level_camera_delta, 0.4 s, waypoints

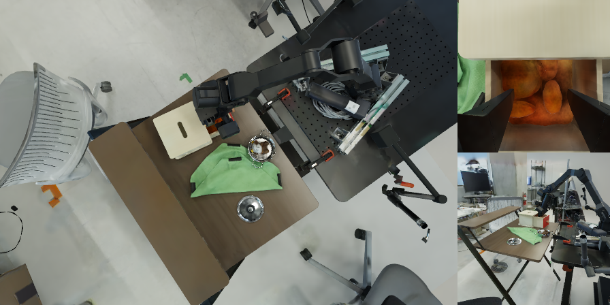R -54 891 160, -34 93 -17, -42 1 91, 58. Camera 985, 0 100 4, 100 0 0

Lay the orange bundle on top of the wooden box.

R500531500500500500499
